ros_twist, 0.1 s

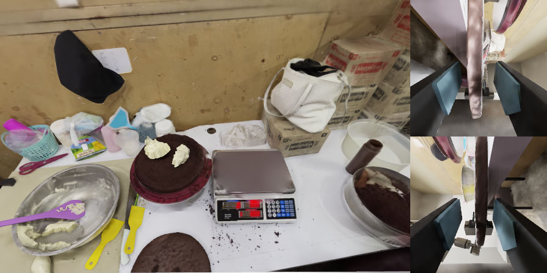R 155 6 11, 51 86 -1, -1 0 -100, 40. L 138 217 7, 71 -70 -1, 1 0 100, 40. Base. Camera 73 3 791, 72 0 -70, 0 -100 -1

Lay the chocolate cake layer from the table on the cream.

right_twist: {linear: {x: 0.004, y: 0.009, z: -0.002}, angular: {x: 0.00, y: 0.00, z: 0.00}}
right_gripper: {position: 0.040}
left_twist: {linear: {x: 0.000, y: 0.000, z: 0.000}, angular: {x: 0.00, y: 0.00, z: 0.00}}
left_gripper: {position: 0.040}
cmd_vel: {linear: {x: 0.000, y: 0.000}, angular: {z: 0.00}}
